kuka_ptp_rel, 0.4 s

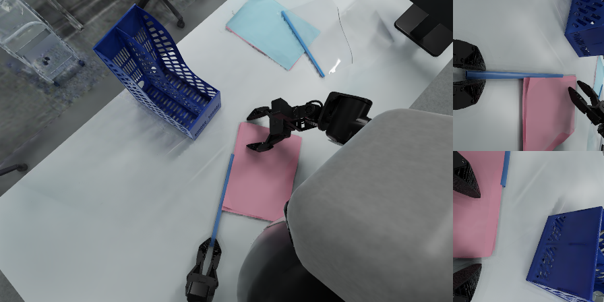R joints -2 -40 35 -108 -14 28 31, 367 -55 4, 31 70 -64, 90 -44 -5, 92. L joints 63 66 -28 -112 13 -27 25, 81 196 17, 65 -50 -58, -61 -79 0, 12. Camera 158 112 860, 20 -9 -98, -41 -91 0

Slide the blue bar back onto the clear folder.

R: PTP_REL {A1 -0.09, A2 0.03, A3 -0.03, A4 -0.15, A5 -0.01, A6 0.26, A7 0.00}
R: GRIP(92.3)
L: PTP_REL {A1 -0.73, A2 -0.95, A3 -0.31, A4 -0.77, A5 -0.15, A6 1.37, A7 0.04}
L: GRIP(0.0)
